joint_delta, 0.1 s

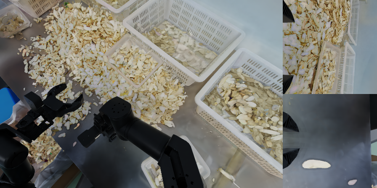R joints 77 -164 -64 -97 -23 1 68, 342 32 46, -26 5 -96, 35 94 -5, 32. L joints 3 7 10 -157 16 77 -3, 471 227 186, 95 -14 -29, -14 -99 2, 94. Camera 312 -155 815, 36 15 -92, 38 -93 0

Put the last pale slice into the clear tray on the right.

R560437450540486535487501
